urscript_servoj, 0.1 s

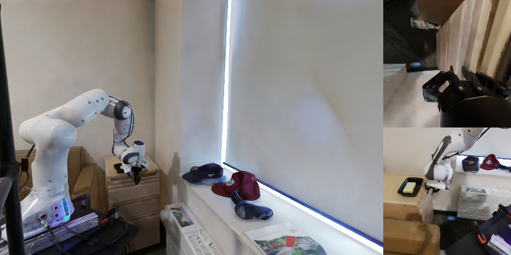R joints 0 59 15 -102 19 173 19, 644 172 -61, 19 28 -94, 53 78 34, 29. Camera -380 -806 543, 88 45 -13, 45 -89 2
servoj([-0.0070, 1.0342, 0.2606, -1.7816, 0.3383, 3.0277, 0.3319])
rq_move(168)

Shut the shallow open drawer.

servoj([0.0323, 1.0362, 0.2348, -1.7594, 0.3534, 3.0166, 0.3792])
rq_move(166)
